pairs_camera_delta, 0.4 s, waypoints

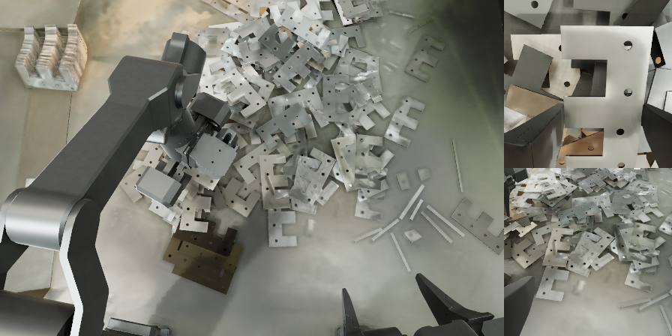R 152 141 384, -16 -63 76, 98 -17 7, 86. L -101 -9 594, 5 34 94, -48 83 -27, 45. Camera 615, 1 -27 -96

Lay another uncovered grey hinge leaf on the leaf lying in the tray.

R: grip=+1 | L: position x=-1 y=-10 z=-34 rotation rx=-0.1 ry=+0.0 rz=+0.0 grip=-7
